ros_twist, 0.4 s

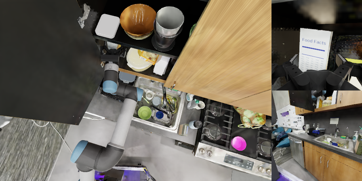R 921 113 913, 99 16 0, 16 -99 0, 85. Camera 444 -122 1686, 26 6 -96, 20 -98 -1

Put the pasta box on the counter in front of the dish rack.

twist: {linear: {x: 0.025, y: -0.012, z: 0.001}, angular: {x: -0.02, y: 0.01, z: -0.10}}
gripper: {position: 0.085}
